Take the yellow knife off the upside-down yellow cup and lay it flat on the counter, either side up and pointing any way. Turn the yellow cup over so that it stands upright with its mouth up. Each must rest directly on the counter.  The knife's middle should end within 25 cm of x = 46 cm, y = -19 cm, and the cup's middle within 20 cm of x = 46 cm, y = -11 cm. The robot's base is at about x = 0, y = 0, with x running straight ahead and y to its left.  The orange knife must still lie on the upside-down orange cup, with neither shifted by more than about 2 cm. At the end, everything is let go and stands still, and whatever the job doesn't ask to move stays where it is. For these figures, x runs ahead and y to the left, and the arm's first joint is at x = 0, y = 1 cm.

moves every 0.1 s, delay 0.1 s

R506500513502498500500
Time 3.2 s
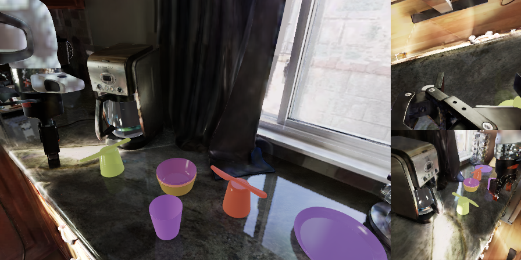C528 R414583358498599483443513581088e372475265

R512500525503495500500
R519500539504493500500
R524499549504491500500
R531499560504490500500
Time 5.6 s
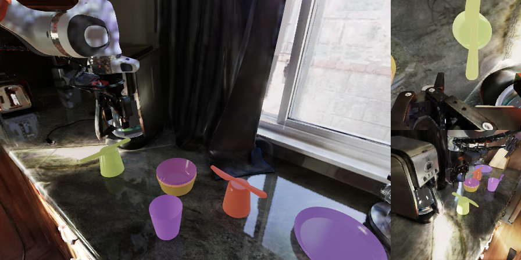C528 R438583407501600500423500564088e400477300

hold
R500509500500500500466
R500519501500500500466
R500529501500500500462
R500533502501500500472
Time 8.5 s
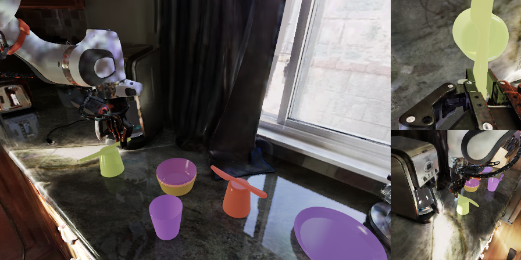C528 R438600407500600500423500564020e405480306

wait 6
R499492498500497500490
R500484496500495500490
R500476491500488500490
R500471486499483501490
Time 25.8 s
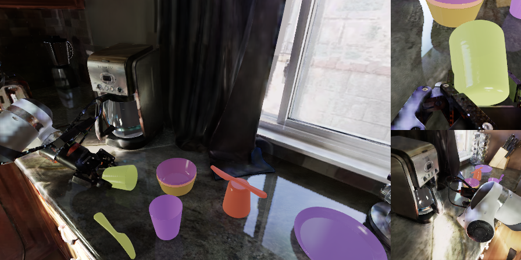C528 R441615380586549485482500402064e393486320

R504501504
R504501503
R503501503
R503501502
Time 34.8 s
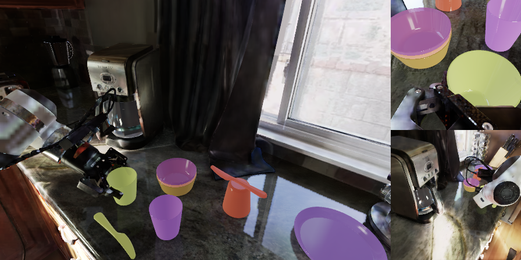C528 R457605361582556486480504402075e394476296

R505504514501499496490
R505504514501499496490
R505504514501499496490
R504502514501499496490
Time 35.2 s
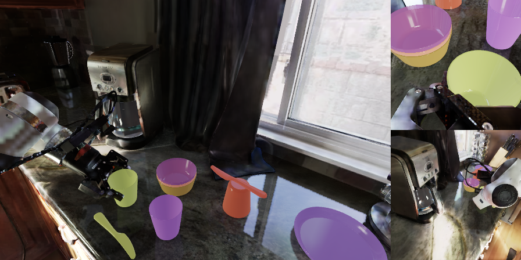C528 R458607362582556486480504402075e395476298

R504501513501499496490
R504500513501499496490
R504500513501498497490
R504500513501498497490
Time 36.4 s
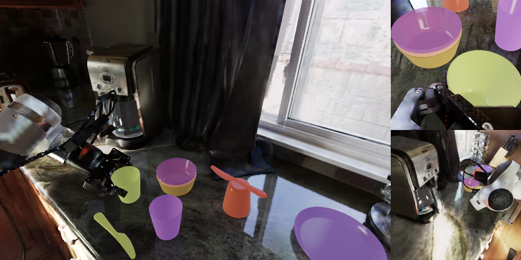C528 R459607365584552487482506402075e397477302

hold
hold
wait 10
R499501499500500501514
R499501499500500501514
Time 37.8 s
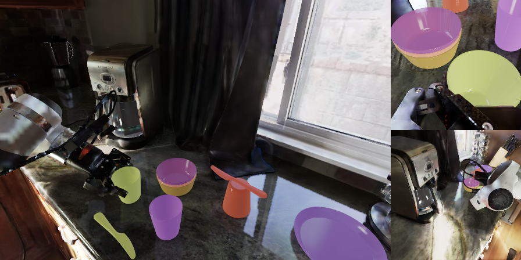C528 R459607365584552487481506402075e397477302

R499501499500500501514
R500498499500500500507
R502495501
R502495502
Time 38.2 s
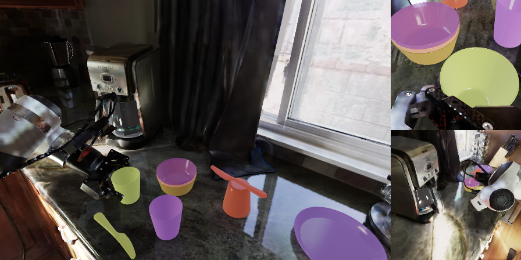C528 R458608365583554488482505402088e397477302

R502495502
R502495502
R502496501
R502497501
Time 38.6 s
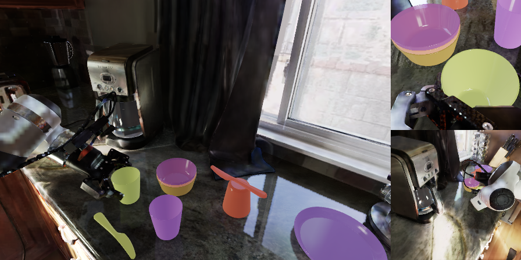C528 R458608365584554488482506402088e397477301

R501498500
R497494501
R493489503
R485481504
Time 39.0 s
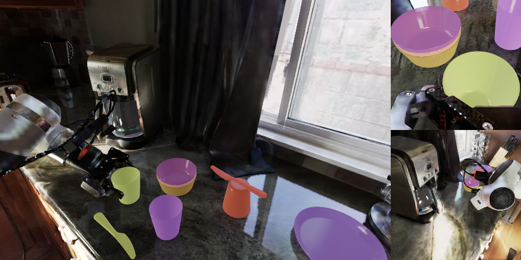C528 R459607365584553488482507402088e396477300

R478475504
R472469503
R470467502
R471467500
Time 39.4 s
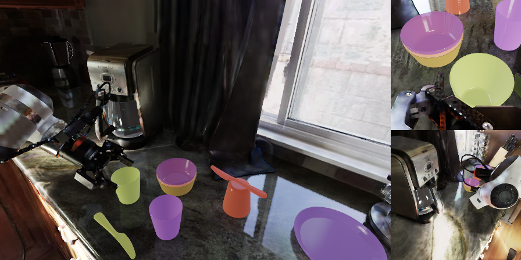C528 R454600367584554489482508402088e392476296

R472470498
R480479496497500500500
R487488494497500500500
R493496493497501500500
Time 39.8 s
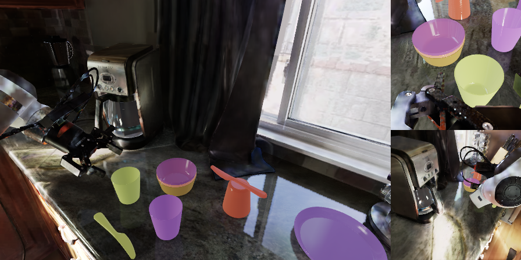C528 R447592369584553489482509402088e388474291

R495501492496501500500
R495502493496501501500
R494502494497501501500
R495501496
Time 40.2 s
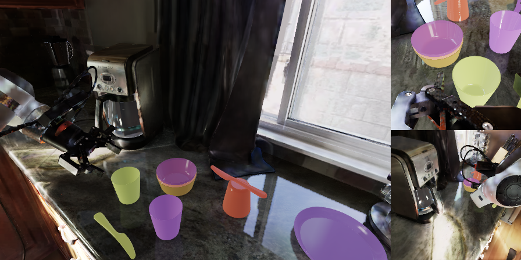C528 R447591368584553488482507402088e387474289

R496500498
R498500499
hold
hold
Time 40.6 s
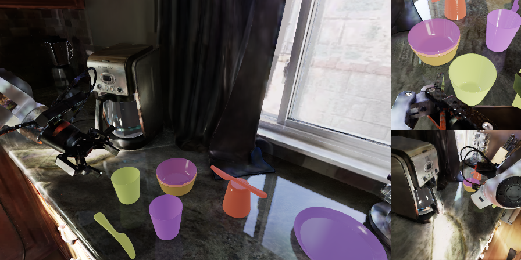C528 R446592367584553487481506402088e387474289

hold
hold
hold
hold
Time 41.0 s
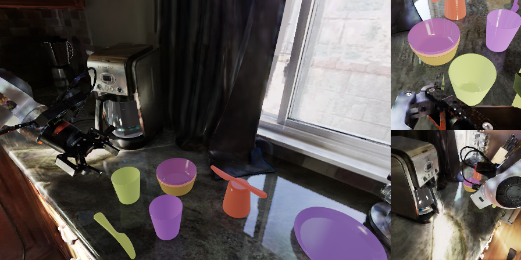C528 R446592367584553487481506402088e387474290

hold
hold
hold
hold
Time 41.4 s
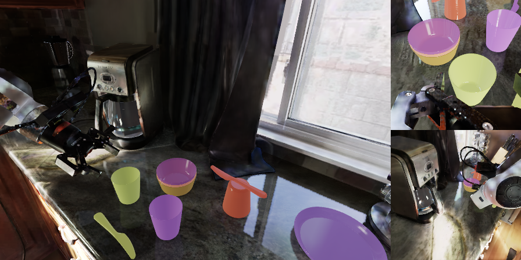C528 R446592367584553487481506402088e387474290

hold
hold
hold
hold
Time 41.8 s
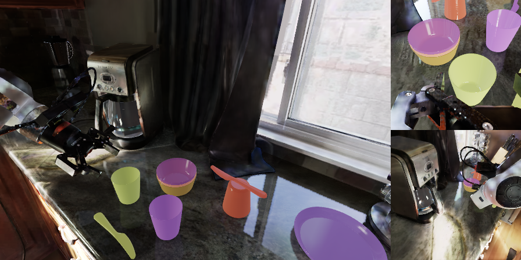C528 R446592367584553487481506402088e387474290

done
